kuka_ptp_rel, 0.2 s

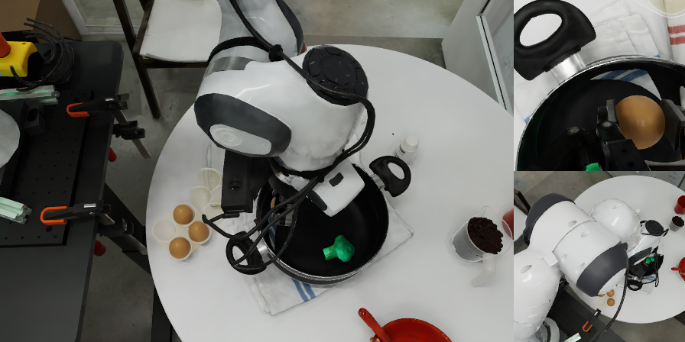R joints -5 38 -5 -125 7 156 -11, 490 -99 150, -15 2 -99, 10 100 1, 39. Camera 451 -351 765, 0 46 -89, 100 -6 -2

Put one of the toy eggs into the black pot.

PTP_REL {A1 -0.51, A2 4.32, A3 0.59, A4 2.38, A5 0.12, A6 1.93, A7 -0.06}
GRIP(0.0)
